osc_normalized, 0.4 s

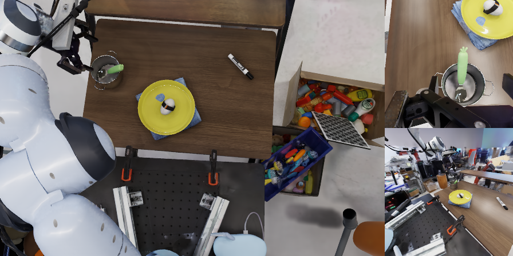R 602 256 171, -1 -56 -83, -100 1 1, 87. Camera 209 -75 1169, 20 3 -98, 8 -100 -1

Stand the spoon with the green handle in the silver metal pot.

[-0.001, -0.002, 0.001, 0.000, 0.000, 0.000, -1.00]
